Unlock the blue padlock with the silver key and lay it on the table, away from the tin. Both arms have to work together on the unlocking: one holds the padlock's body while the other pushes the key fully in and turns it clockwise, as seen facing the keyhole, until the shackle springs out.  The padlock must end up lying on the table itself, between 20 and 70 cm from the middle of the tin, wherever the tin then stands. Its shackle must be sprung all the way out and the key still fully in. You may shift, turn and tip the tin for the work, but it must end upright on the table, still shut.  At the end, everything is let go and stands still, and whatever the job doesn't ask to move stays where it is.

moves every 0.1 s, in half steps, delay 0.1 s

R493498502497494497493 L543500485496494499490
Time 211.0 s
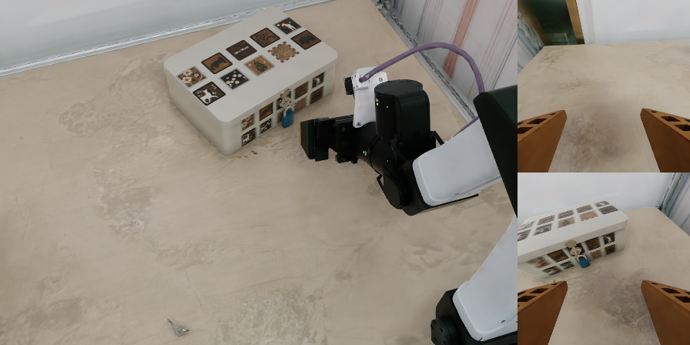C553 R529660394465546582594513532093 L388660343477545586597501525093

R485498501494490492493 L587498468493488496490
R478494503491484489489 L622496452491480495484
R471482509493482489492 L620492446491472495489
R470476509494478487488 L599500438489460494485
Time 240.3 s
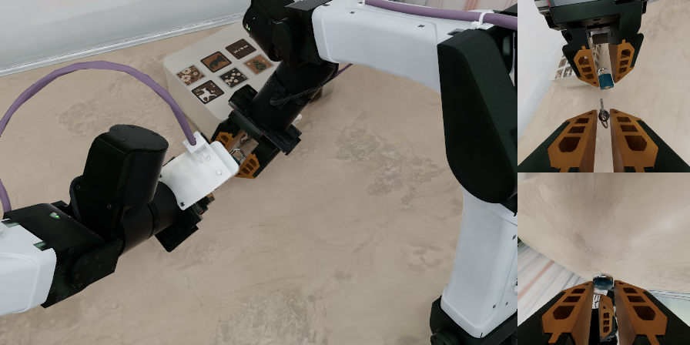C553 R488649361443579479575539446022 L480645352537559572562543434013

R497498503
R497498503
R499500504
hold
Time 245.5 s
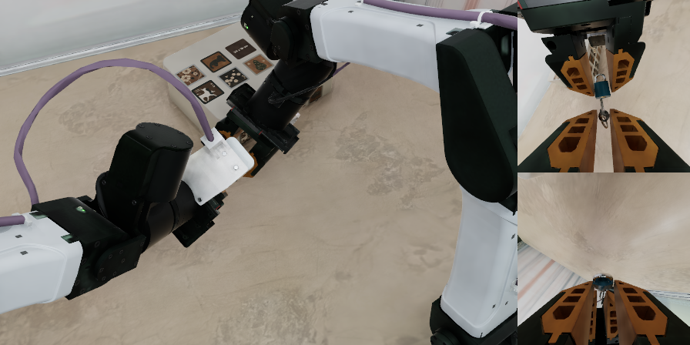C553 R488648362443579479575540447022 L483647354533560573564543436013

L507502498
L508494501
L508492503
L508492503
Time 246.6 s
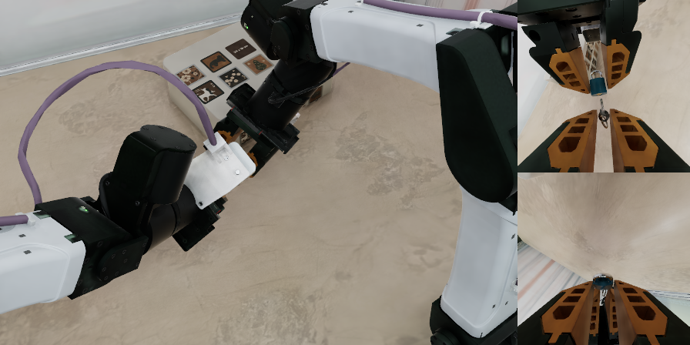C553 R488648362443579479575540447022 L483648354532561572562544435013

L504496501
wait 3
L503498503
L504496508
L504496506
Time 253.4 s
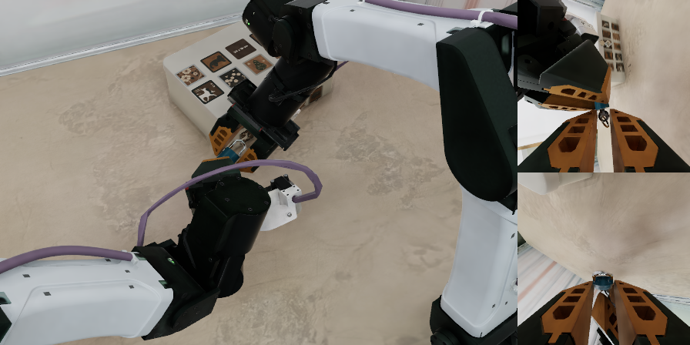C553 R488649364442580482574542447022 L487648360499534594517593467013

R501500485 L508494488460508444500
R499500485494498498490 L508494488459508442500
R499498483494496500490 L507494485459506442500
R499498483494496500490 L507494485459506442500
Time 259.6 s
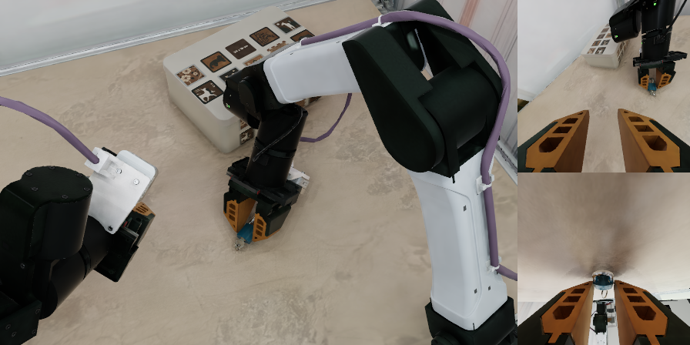C553 R495675350472586457582498442023 L460636340520552583585534459034

L501504498
L501504498
L501504498
R499496497
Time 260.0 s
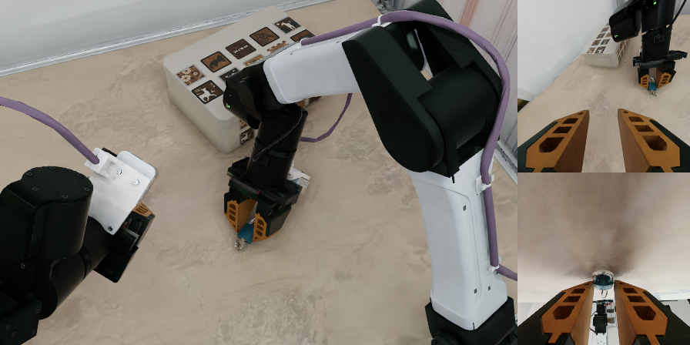C553 R495675350472586457582498442023 L460637340520553583584534458034

R499496497
R499496497
hold
hold
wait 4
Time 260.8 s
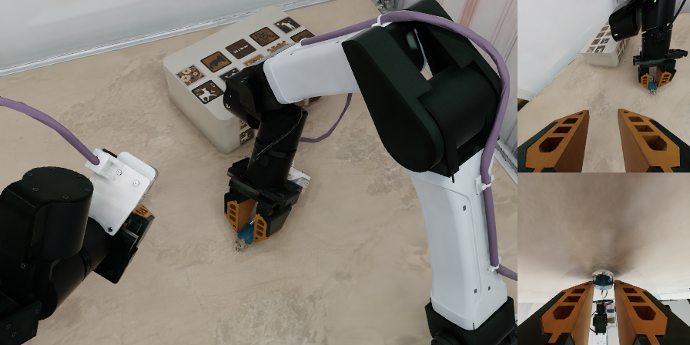C553 R495675350472586457582497442023 L460637340519553583584534458034

hold
hold
R497498501
R497500501
R497502501
R497504501
R497504501
R499504502
R499504502
R499504502
R499504502
R499504502
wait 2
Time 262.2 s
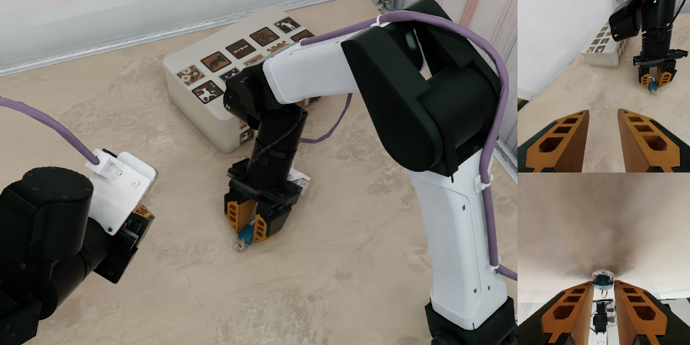C553 R495675350472585456582497442023 L460637340519553583584534458034

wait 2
R497502501
R497504501
R499506502
R499508502
R500508500
R500508500
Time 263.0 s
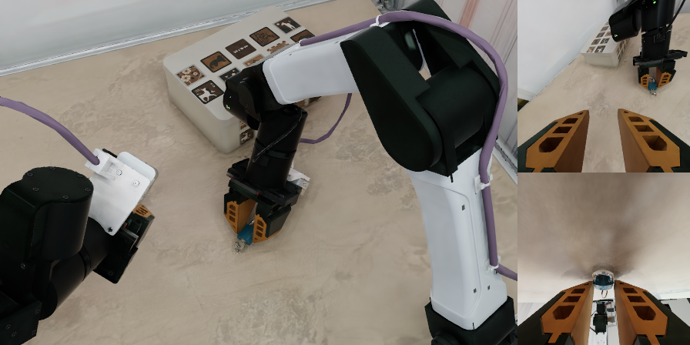C553 R494675350472585456582497442023 L460637340519553583584534458034

R500508500
R500508500
R502508501
R502508501
R502508501
R503508499
R503508499
R500500500
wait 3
R500500500500500500524
R500500500500500500524
R502500501500500500516
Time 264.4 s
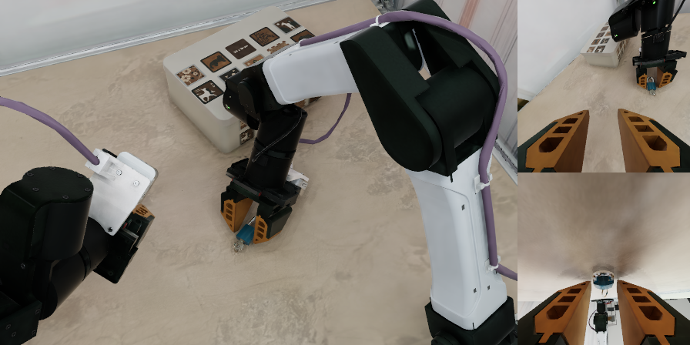C553 R494675350471585456582498442030 L460637340519553582584534458034

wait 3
R503488503
R506476506
R511444512
R514414520
R520386523
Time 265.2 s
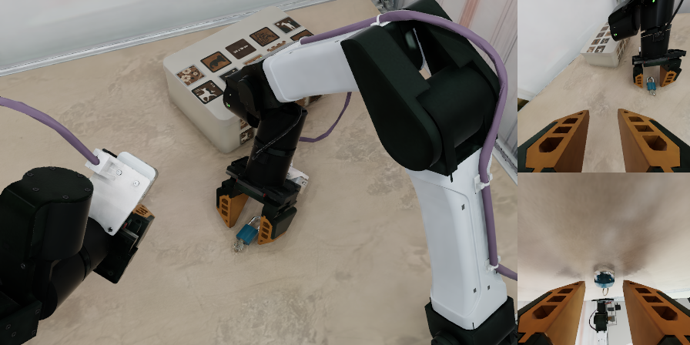C553 R494674351471585456581498442045 L460637340519553582584534458034

R525370519
R525394502
R521420488
R518444479
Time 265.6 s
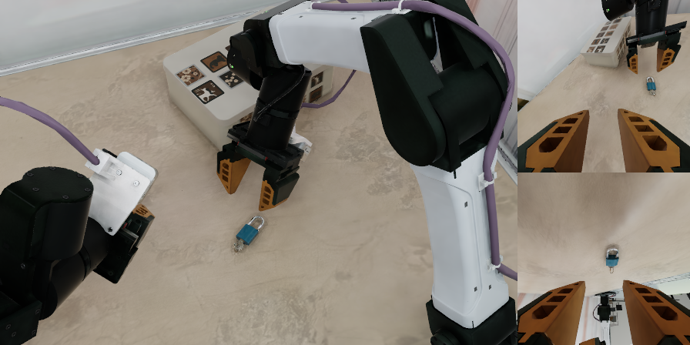C553 R495663357470585457581499441045 L460637340519553582584534458034

R515452482
R510454489
R508454490
R506458494
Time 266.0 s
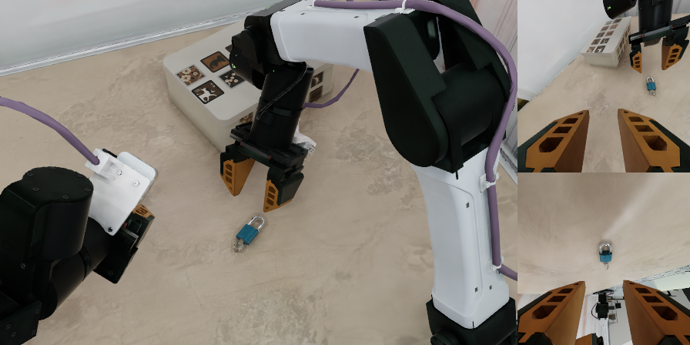C553 R496661355472585455581496442045 L460637340519553582584534458034

R503468497
R503486497
hold
R501504498
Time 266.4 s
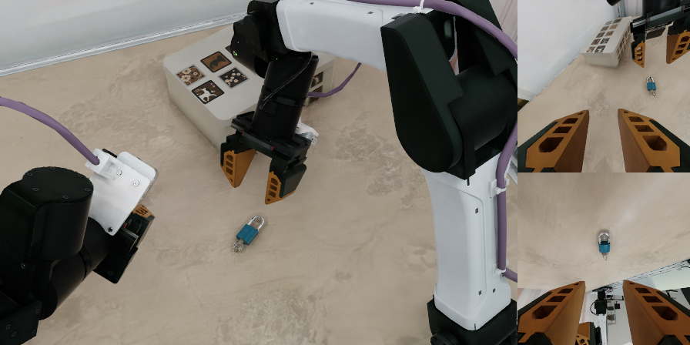C553 R497656355471585456582498442045 L460637340519553582584534458034

R500506500
R500506500
R500506500
R500504500
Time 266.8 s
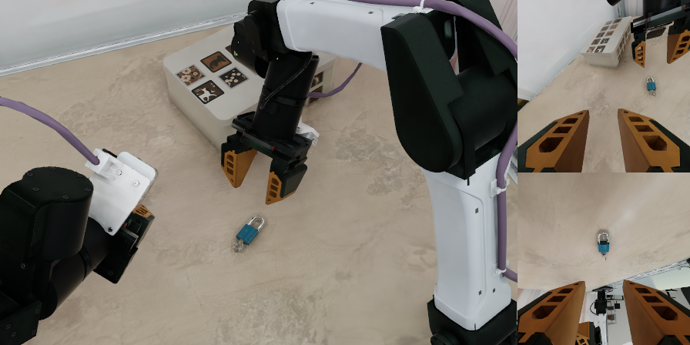C553 R497656355471585456582498442045 L460637340519553582584534458034

R500504500
R500504500
R500504500
R500504500
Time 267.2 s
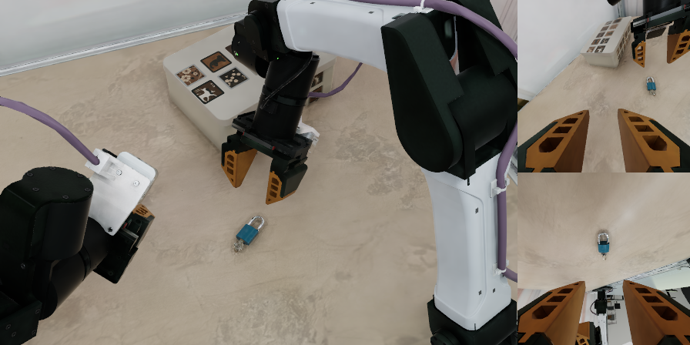C553 R497656355471585456582498442045 L460637340519553582584534458034

R498504499
R498504499
R498504499
R498504499
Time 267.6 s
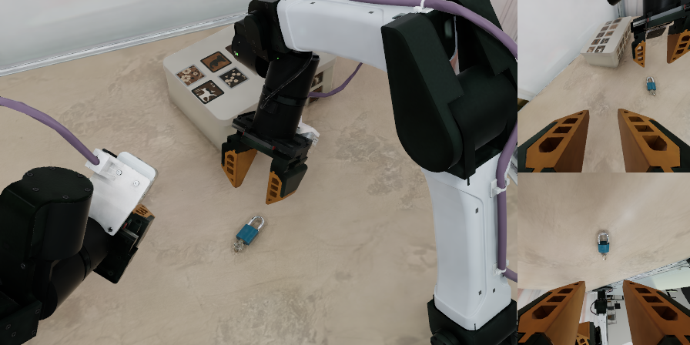C553 R497656355471585456582498442045 L460637340519553582584534458034

R498504499
R500504500
R500504500
R500504500
R498504499
done
